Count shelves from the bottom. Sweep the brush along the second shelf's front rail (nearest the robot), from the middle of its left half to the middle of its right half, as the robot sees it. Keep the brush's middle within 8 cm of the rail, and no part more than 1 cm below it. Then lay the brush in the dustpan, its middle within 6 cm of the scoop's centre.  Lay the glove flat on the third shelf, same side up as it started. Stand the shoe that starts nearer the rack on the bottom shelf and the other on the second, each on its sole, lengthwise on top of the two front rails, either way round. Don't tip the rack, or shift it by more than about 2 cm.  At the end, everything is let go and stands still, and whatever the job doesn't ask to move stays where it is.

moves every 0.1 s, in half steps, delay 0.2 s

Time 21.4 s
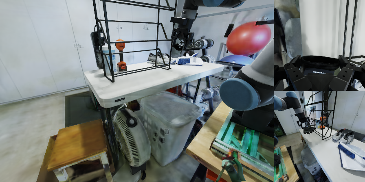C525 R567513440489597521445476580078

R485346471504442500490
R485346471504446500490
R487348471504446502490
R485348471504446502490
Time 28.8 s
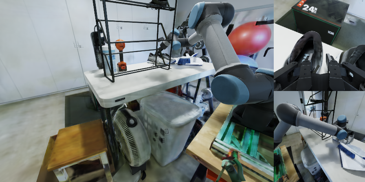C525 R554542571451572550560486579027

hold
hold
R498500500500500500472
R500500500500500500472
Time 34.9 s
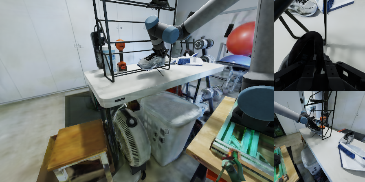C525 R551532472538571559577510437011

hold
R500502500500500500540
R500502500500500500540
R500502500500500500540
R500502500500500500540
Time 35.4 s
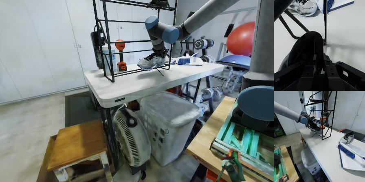C525 R551532472538571559577510437011

R500502498500500500540
R500500498500500500538
R500500498500500500526
R500500498500500500513
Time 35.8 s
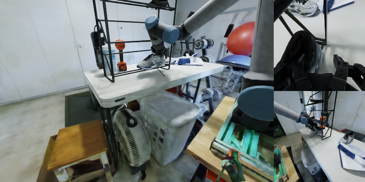C525 R551532472538571559577511437059

R498494498516502501500
R498488498532502505500
R496484498546504506500
R496484498546504504500
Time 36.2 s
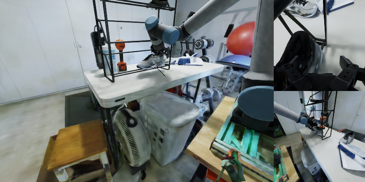C525 R551532472538568562577514437084

R507486478540504502500
R522488459532502503500
R539492432518500503500
R549492420508500502500
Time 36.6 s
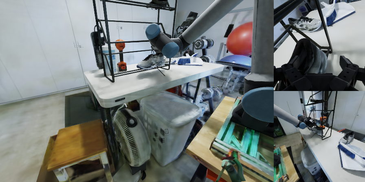C525 R551529469538550578574533442084

R547492422
R539490434
R521494465
R509496484
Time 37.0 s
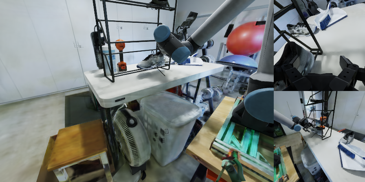C525 R559528456538546581574537444084

hold
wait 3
R529492519494488500493
R558484538488476498493
R595474562482462499478
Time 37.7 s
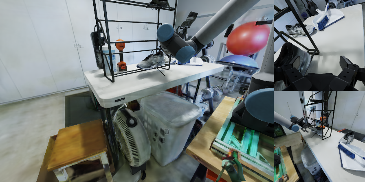C525 R562527453537546581574537444084

R607468572478458499484
R608466590478456499486
R600468600478456497500
R583474615480456495500
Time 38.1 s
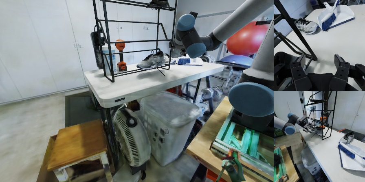C525 R575524462522554581584532456062

R575472623482458493500
R557476634482458493500
R550480638482460493500
R526490643484462493500
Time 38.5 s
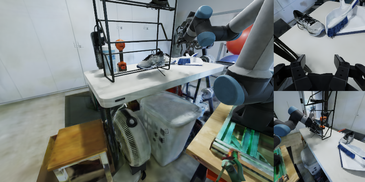C525 R593518485499565576595524480062

R510494646486464491500
R482504645486466491500
R468510643488468490500
R452518640490470490500
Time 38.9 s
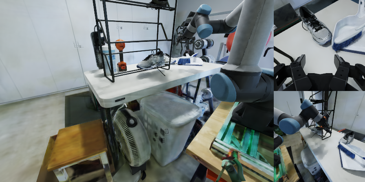C525 R597516511486573566598518502062

R447518636490470490500
R441518636490472490500
R443518634490472492500
R441520636490472492500
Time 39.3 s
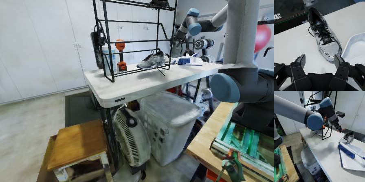C525 R588519536478579557597512519062

R443520634490472490500
R451516614492476492500
R460514592494480494500
R478510549496488496500
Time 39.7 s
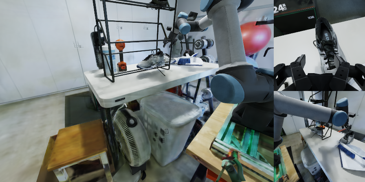C525 R578522561474584548593509535062

R489508522
R498504500
hold
hold
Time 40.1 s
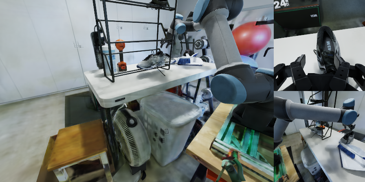C525 R575523569473586544591507541062

hold
hold
R487526519508500506466
R475552533516502509466
R468574545520502509467
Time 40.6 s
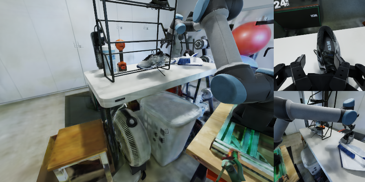C525 R574524570473585544591507542061

R468578545518500507483
R472574543510500506500
R474566539
R481550529
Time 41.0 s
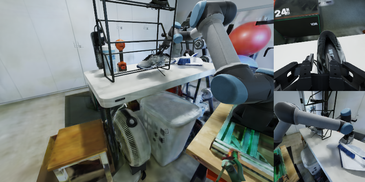C525 R569536577469578554590507542028

R485538525
R492522512
R496510506
hold
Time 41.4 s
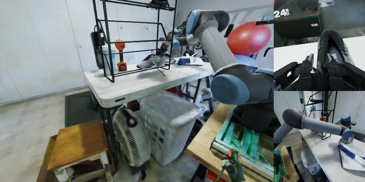C525 R566544582468577554590508542028

hold
R500502500500500500472
R500502500500500500472
R500502500500500500473
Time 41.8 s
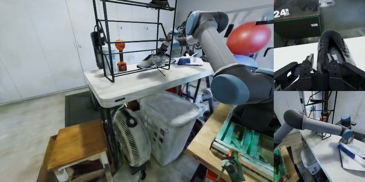C525 R565545583468577555590508542028

R500502500500500500487
R500502500500500500490
R500502500500500500490
R500502500500500500490
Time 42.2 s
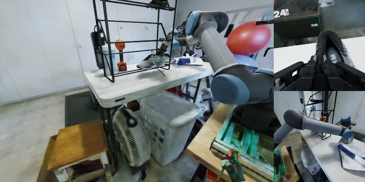C525 R565545583468577555590508542010

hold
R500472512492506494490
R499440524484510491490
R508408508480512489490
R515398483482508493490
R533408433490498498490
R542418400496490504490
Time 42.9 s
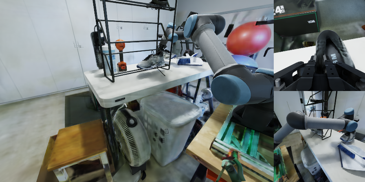C525 R566534585475584548593507536010

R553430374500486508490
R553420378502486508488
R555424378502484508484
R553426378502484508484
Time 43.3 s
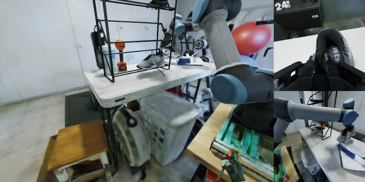C525 R573522567470585543591511541016

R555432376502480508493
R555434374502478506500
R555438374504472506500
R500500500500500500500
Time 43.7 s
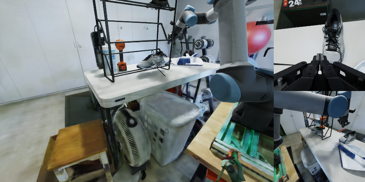C525 R582511544462584539585515551001

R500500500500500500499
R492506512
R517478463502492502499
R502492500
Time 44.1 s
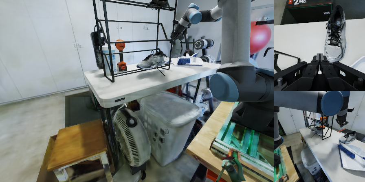C525 R585509538459583537582516555001

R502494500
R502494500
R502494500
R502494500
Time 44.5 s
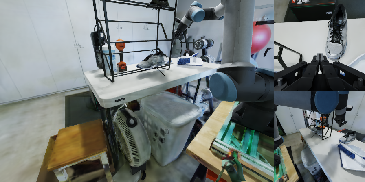C525 R586508535458583537581516557001

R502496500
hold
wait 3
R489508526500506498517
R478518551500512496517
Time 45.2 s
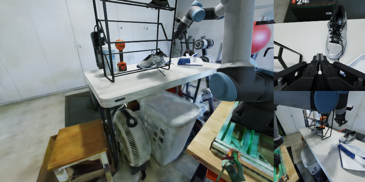C525 R586507535458583537581516557001

R461532586500520494540
R454540598500524494532
R449546612500526494540
R448546610500526494531
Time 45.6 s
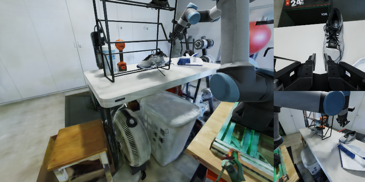C525 R582510546463584541586514550024

R448548610500526494519
R448546608500526494507
R458540592500522494500
R465534573500518496500
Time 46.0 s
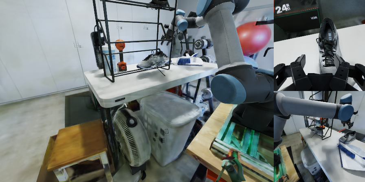C525 R573517566474585546593510535062

R479522537498510498500
R489514514
R496508498
R496508500
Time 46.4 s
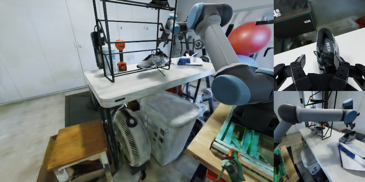C525 R568521577480585549596508525062

R496508500
R496506500
hold
hold
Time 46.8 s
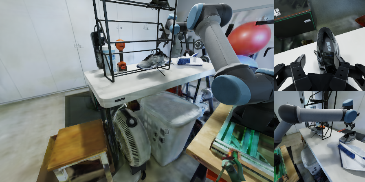C525 R568522577480585548596508525062

hold
hold
R492522512506500502466
R487544525514500503466
R479564537518500503467
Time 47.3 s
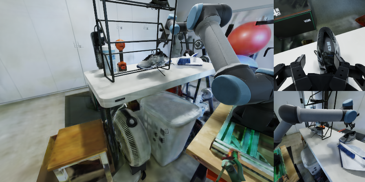C525 R568523578480585548596508525061

R478570539518500503483
R480568539512500504500
R483562537508500504500
R485550535
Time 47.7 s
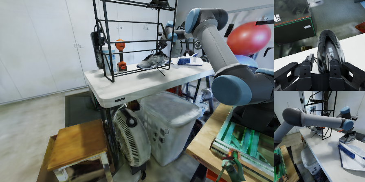C525 R565532583479580556596507526028

R485546533
R489534526
R491528522
R494514510
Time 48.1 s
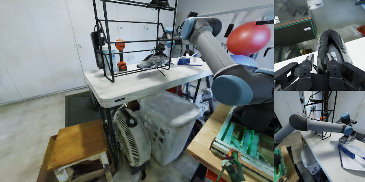C525 R562542590478578559596508526028

R498508504
hold
hold
R500498500500500500472
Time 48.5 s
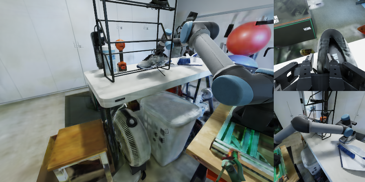C525 R561545592478578559596508526028

R500498500500500500472
R500498500500500500473
R500498500500500500487
R500498500500500500490
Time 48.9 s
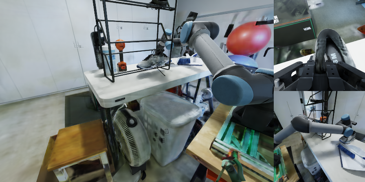C525 R561545592478578559596508526012

R500500500500500500490
R500500500500500500490
hold
R502466496
R504432492
R513402467500498502490
R524394447500496504490
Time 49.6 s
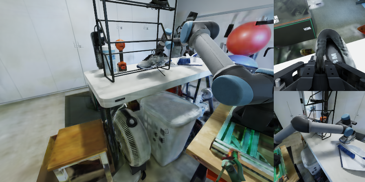C525 R561543592478578558596508526010

R538406410498492508490
R548422392498490510490
R553434376498490512490
R555432378498490512490
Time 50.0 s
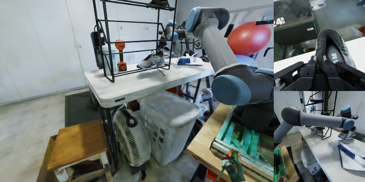C525 R565527580473578557595512529009

R555434376498490512491
R555434376498488512491
R553438376500486510491
R553440376500484508491
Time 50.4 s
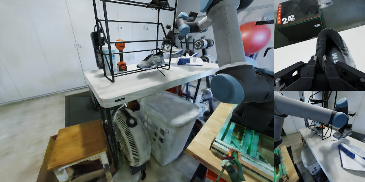C525 R575516557464577553592519535009

R553442374500482506491
R555444372500480504491
R555448372502476502491
R555450372502474500491
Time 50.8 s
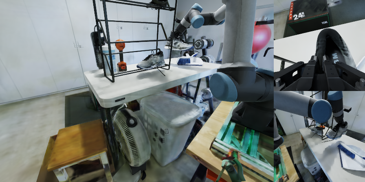C525 R583507538456575549587524543009

R553452370504472498491
R553454370504470496491
R555456370506466494491
R555456370506464494491
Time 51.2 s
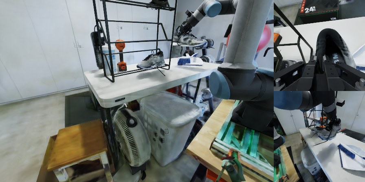C525 R592498514448575542579524556009

R549458366508462494491
R541456364508462494491
R516458363510456494491
R494458362510452494491
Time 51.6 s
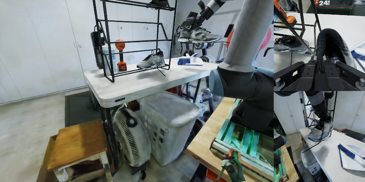C525 R603489487442576530563518575009

R455460374512450494491
R429462385512450494491
R398468408512454496491
R383474421512456498491
